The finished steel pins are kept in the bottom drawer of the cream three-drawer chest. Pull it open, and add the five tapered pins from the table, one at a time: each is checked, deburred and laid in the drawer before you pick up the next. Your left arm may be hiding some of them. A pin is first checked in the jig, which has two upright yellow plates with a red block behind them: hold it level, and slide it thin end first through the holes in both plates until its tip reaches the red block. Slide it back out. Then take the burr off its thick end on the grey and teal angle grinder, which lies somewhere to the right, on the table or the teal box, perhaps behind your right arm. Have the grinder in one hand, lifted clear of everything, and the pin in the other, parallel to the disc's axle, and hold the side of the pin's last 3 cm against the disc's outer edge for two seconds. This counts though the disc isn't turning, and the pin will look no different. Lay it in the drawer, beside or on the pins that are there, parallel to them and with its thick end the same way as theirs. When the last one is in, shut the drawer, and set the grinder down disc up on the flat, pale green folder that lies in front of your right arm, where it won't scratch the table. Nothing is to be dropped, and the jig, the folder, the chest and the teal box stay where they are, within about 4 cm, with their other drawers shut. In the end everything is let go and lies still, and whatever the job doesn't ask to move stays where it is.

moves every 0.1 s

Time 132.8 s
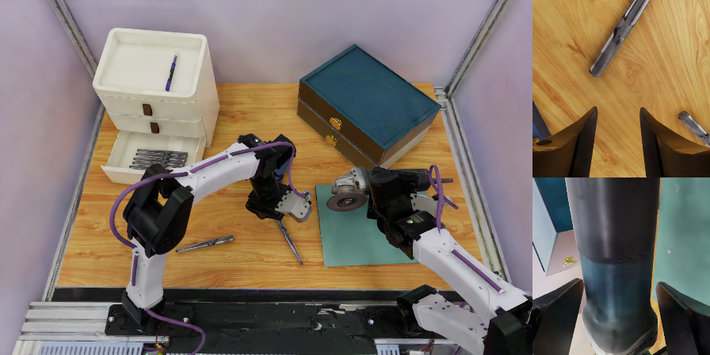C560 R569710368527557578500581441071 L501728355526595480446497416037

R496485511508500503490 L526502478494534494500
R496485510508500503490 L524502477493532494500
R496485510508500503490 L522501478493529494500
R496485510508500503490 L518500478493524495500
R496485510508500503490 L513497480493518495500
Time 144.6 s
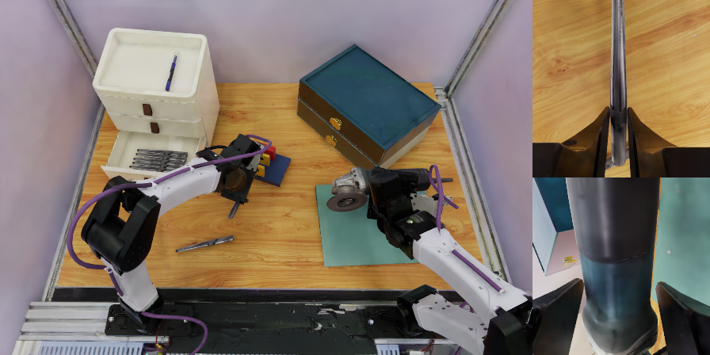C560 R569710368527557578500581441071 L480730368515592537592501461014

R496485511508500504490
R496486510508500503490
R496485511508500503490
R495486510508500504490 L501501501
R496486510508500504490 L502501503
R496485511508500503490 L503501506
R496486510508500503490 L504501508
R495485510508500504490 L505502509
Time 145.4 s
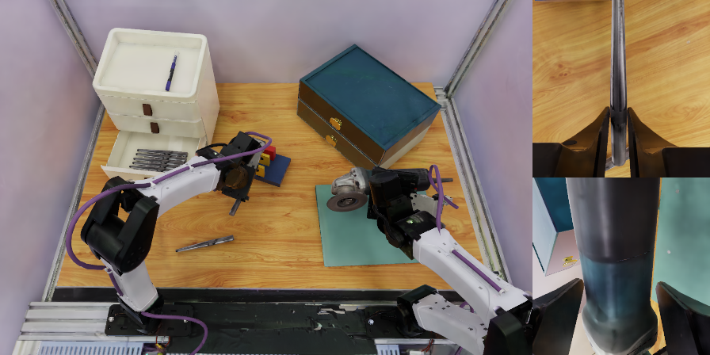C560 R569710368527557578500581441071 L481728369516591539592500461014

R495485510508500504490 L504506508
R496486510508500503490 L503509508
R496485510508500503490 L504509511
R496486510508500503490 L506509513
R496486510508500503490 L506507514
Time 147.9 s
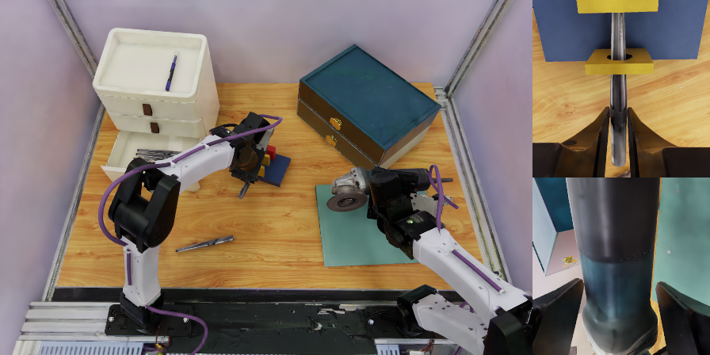C560 R569710368527557578500581441071 L487729382515592537592500461014

R496485511508500504490 L506504514
R496485511508500503490 L506504514
R496485510508500503490 L506504514
R494485510508500503490 L506503513
R495485510508500503490 L505503512
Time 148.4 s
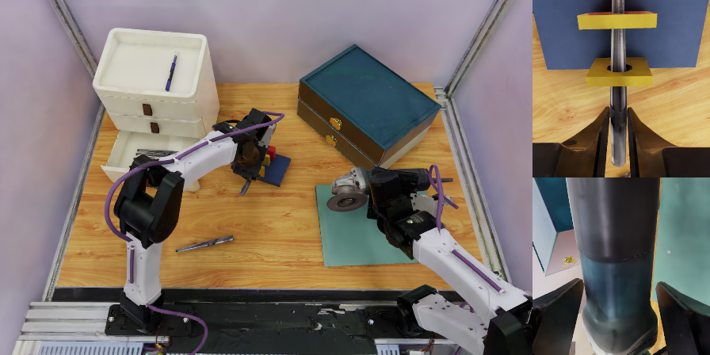C560 R569710368527557578500581441071 L487729384514592535592501461014

R496486510508500503490 L505504512
R496485511508500504490 L505504512503500499490
R496485511508500504490 L505504512503500499490
R496485510508500503490 L505504512503500498490
R495486510508500503490 L500500500500500500490
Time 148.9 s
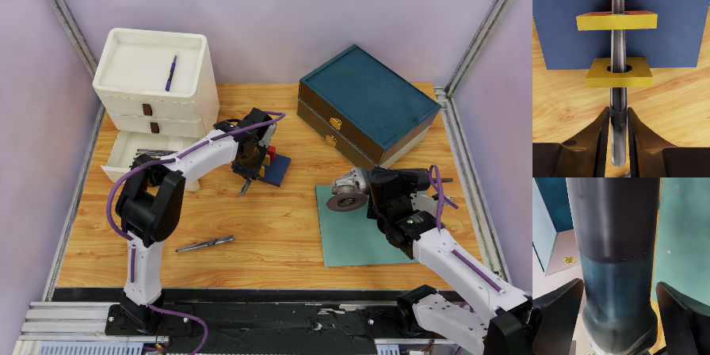C560 R569710368527557578500581441071 L487729384514593534592501461014

R495486510508500504490 L500500500
R496485511508500504490
R496485511508500504490
R495485510508500503490 L497501494
R494486510508500503490 L494502487502500499490
R495485510508500503490 L488504474503500498490
R496485511508500504490 L483504462504500498490
R496485511508500504490 L478503451
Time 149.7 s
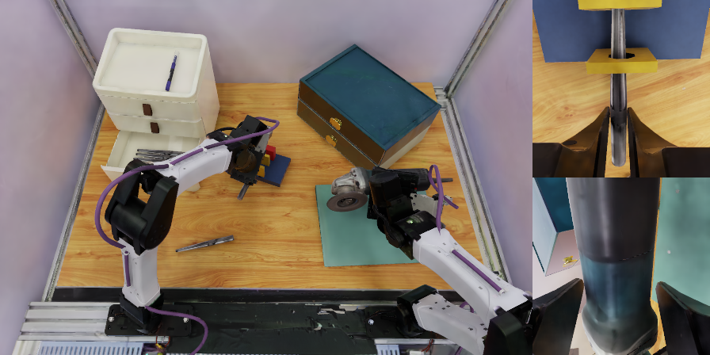C560 R569710368527557578500581441071 L486730381517591539592500461014

R496485510508500503490 L476502447
R495486510508500503490 L478502447498498502490
R495485510508500503490 L480503446497498502490
R496485510508500503490 L498498454496494500490
R496485511508500504490 L516493461495491498490
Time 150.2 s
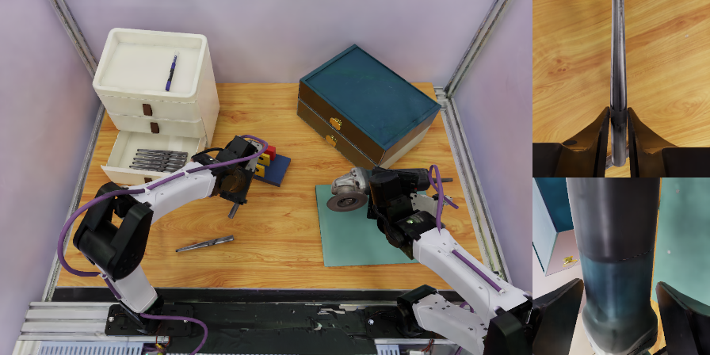C560 R569710368527557578500581441071 L482728367519589541592499461014

R496486510508500503490 L527492467494489497490
R496485510508500503490 L532490470493488497490
R496486510508500503490 L532488475493486497490
R496486510508500503490 L531491476492485498490
R496486510508500503490 L530496478490484500490
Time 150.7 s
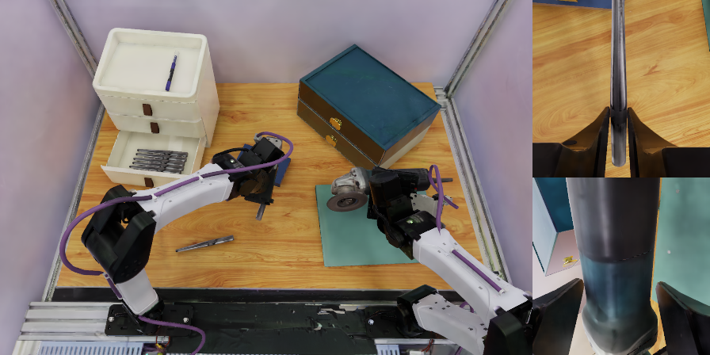C560 R569710368527557578500581441071 L500719363525586544595488471014

R496485510508500504490 L528498480489484501490
R496485511508500504490 L526498483489484501490
R496486511508500504490 L525497489490484501490
R495485510508500504490 L524498492491485501490
R495486510508500503490 L523499494491486502490
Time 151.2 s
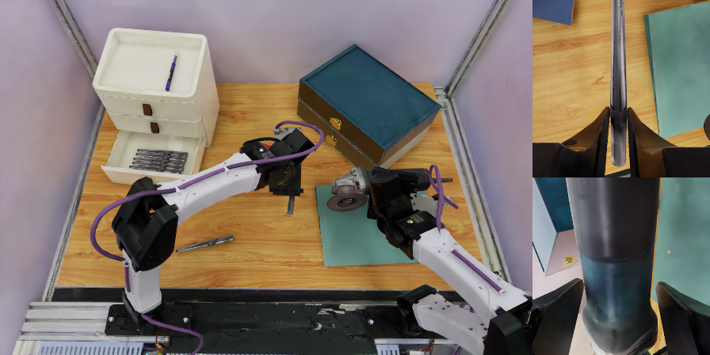C560 R569710368527557578500581441071 L517713365526586544596478486014

R495486510508500503490 L512504491492489503490
R496486510508500504490 L507506489492491504490
R496485511508500504490 L503507488492492505490
R496486510508500503490 L505506490492492506490
R495486510508500503490 L505507490493493505490
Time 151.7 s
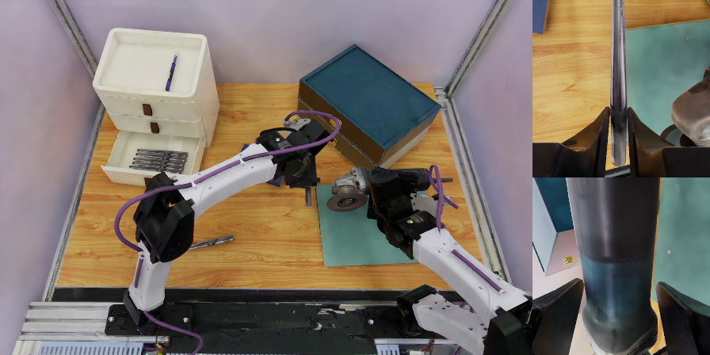C560 R569710368527557578500581441071 L524710368527586544596473495014

R494485510508500503490 L501509488493494506490
R496485511508500504490 L497511486493495507490
R496485511508500504490 L496511487494496507490
R496485510508500503490 L496510487494496507490
R495485510508500503490 L496510486494497506490
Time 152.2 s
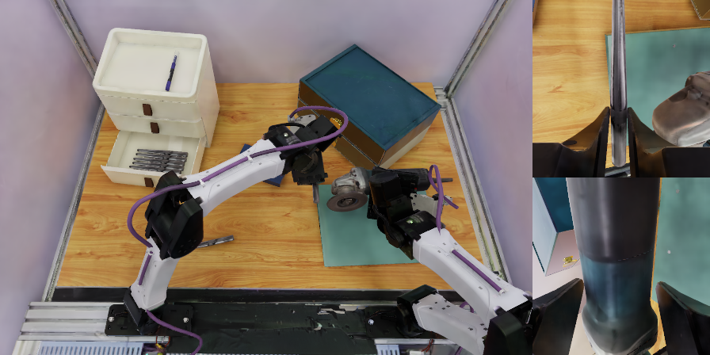C560 R569710368527557578500581441071 L529708370526586544596471500014

R495485510508500503490 L497509487494497506490
R496486511508500503490 L495511486495497507490
R496486510508500503490 L493512485495498507490
R496486510508500503490 L491513483495499507490
R496486510508500503490 L490514483495499508490
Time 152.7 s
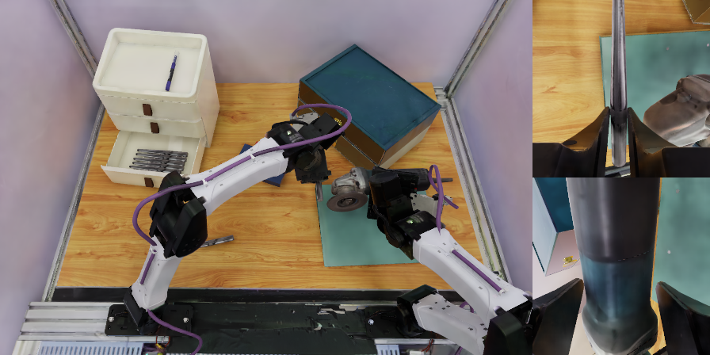C560 R569710368527557578500581441071 L531707370526586544595470501014

R496486510508500504490 L490513484495499507490
R496486510508500504490 L490513484495499507490
R496486510508500503490 L490513486495499507490
R495486510508500503490 L491511489496499506490
R495485510508500504490 L492510494497499505490
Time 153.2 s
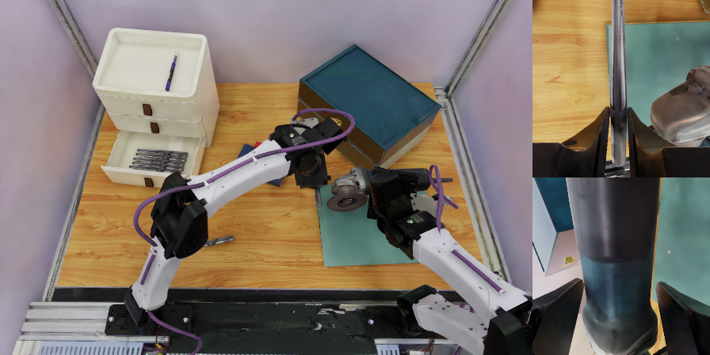C560 R569710368527557578500581441071 L529709367522588541597474503014

R496485511508500504490 L494507498498499503490
R496485511508500503490 L496505499
R495486510508500503490 L498503500
R495486510508500503490 L499502501
R496485511508500504490
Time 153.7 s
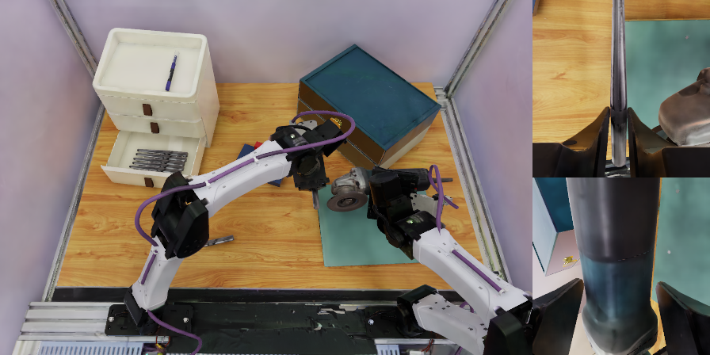C560 R569710368527557578500581441071 L528710366520589540597476504014

R496485511508500503490
R495485511508500503490
R495485510508500504490
R496485510508500504490
R496485510508500503490
R495485510508500503490
R495485511508500504490 L505499501
R496486510508500504490 L509499501
R496486510508500503490 L510499501
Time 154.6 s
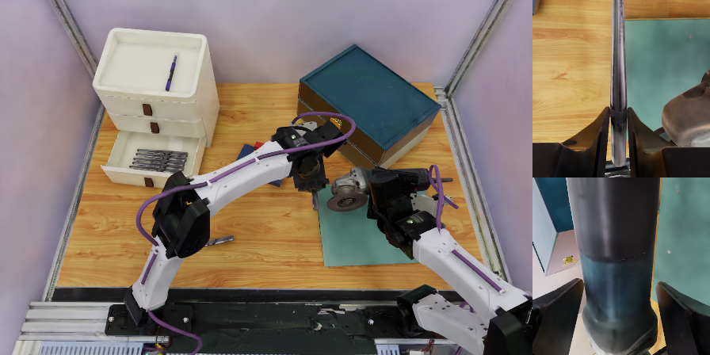C560 R569710368527557578500581441071 L528712366519590539597478504014

R496485511508500504490 L512496502501501499490
R495485510508500504490 L514491501
R495486510508500503490 L515487500502501498490
R495486510508500503490 L515487499502501498490
R496485511508500504490 L515489497
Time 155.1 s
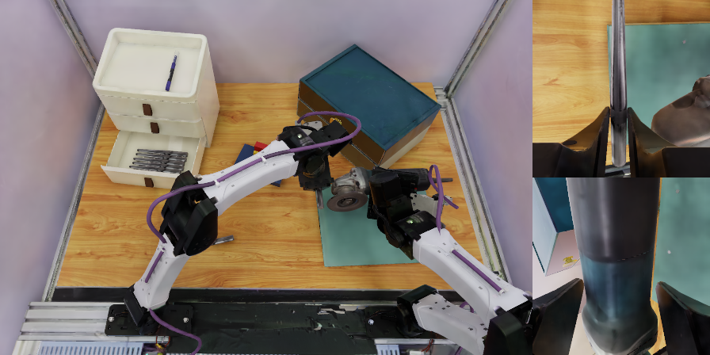C560 R569710368527557578500581441071 L532713367520590540597477504014

R496485511508500504490 L512491496
R495485510508500503490 L509491497
R495486510508500503490 L506491497
R495485510508500503490 L504490497
R496485510508500503490 L505490498
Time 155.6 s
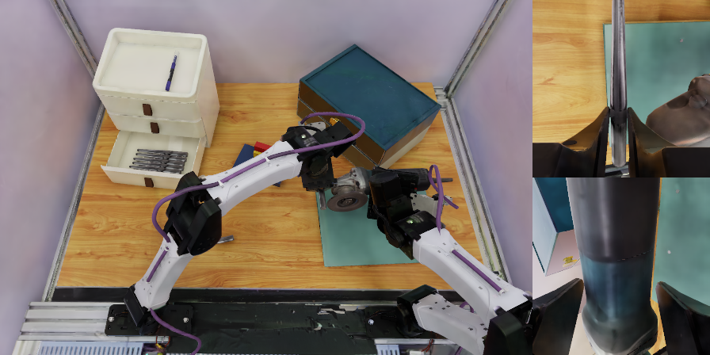C560 R569710368527557578500581441071 L533713367519590539597478504014

R495486510508500503490 L505490498
R495486510508500503490 L505491498
R496486511508500503490 L504494498
R495486510508500504490 L503497499
R495486510508500504490 L503498499
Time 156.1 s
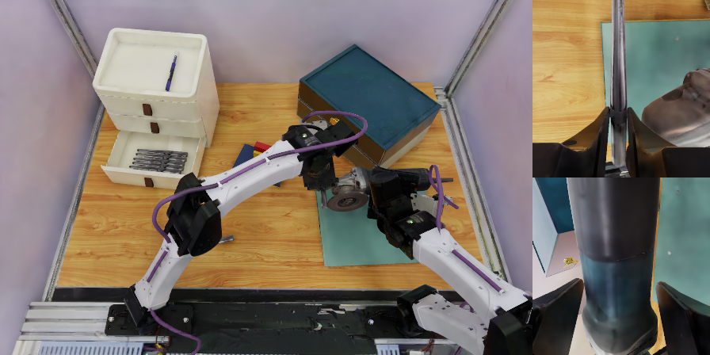C560 R569710368528556578500581441071 L533711366519590540597478503014

R495486510508500504490 L503499500
R495486510508499504490 L503499500
R495486510508499504490 L503499500
R495486510508499504490 L503499500
R494486510508499504490 L503499500
R495486510508499504490 L503499500
R495486510508499504490 L503499500
R495486510508499504490 L503499500
R494486510508499504490 L502499500
R493486510508499504490 L503499500
R493486510508499504490 L502499500
R494486510508499504490 L502499500
R495486510508500504490 L502499500
R495486510508500504490 L502499500
R494486510508499504490 L502499500
R495486510508500504490 L502499501
R495485511508500504490 L502499501
R494485511508499504490
R494485511508499504490
R494485511508499504490
R494485511508499503490
R494485510508499503490
R494485511508499503490
R494485511508499503490 L492500501
R494485510508499503490 L484500501
R494485510508499504490 L470499504501496499490
R494485511508500504490 L455495507501491499490
R496485511508500503490 L446486510502488499490
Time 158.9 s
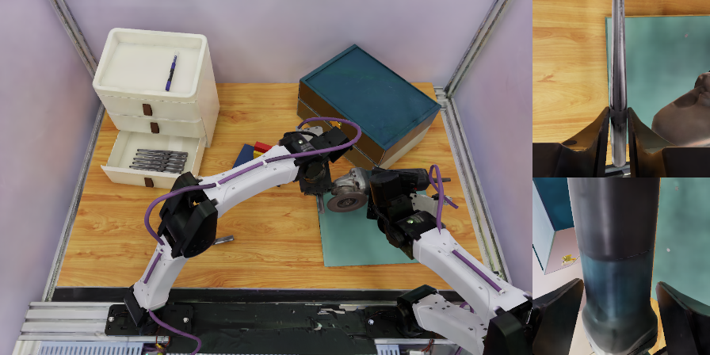C560 R568710368526557578500581441071 L530715365520590539597476505014

R498484511509501502490 L441480516503485498490
R498484511509502502490 L439483518504483499490
R498484511509502502490 L437490515503481500490
R498484511509502502490 L448497509502485503490
R499484511509502502490 L447498509501485503490
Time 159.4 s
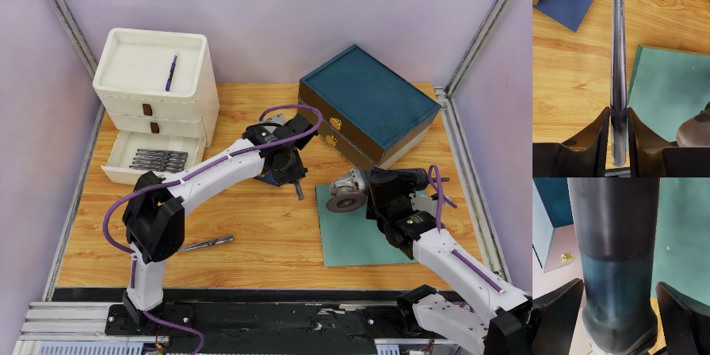C560 R567710368525557578500581441071 L515709372519587546592468522014

R500484511509502502490 L445498510501484503490
R500484511509502502490 L437498511501482503490
R500484511509502503490 L445497507501485504490
R499484511508502503490 L443496509502484504490
R498485511508501503490 L443497508502483504490
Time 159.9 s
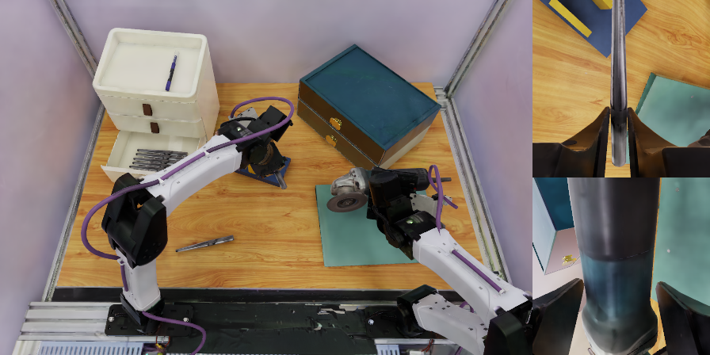C560 R568710368527557578501581441071 L502707377513585551586465537014

R497485511508501504490 L437500506501482504490
R496485511508500504490 L446501503500485505490
R496485511508500504490 L443500505500484505490
R495485511508500504490 L442501505500483505490
R495485511508500504490 L436502504500482504490
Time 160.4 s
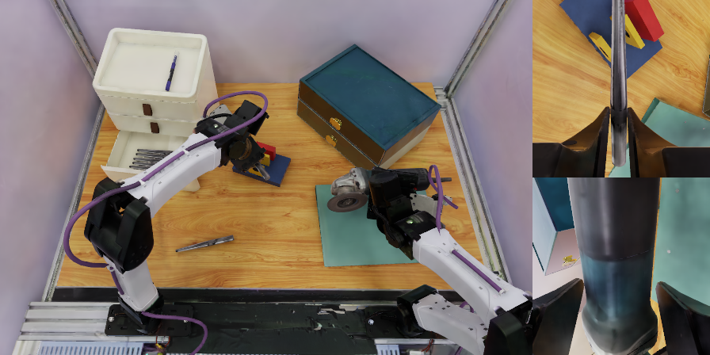C560 R568710368527557578501581441071 L489706382506584554577462551014

R495485511508500504490 L446503500499485505490
R495485511508500504490 L444501502500484504490
R495485511508500504490 L444501502500484504490
R495485511508500504490 L438503501499482504490
R495485511508500504490 L447504498498485505490
